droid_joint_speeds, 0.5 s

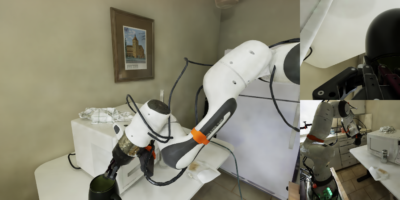R joints 32 32 4 -101 -39 167 27, 627 481 218, 52 25 -81, -62 76 -17, 7. Camera 188 700 608, 68 -70 -23, -72 -70 -1

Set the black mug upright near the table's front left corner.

[0.10, 0.29, -0.11, 0.18, -0.02, 0.13, 0.06, 1.00]
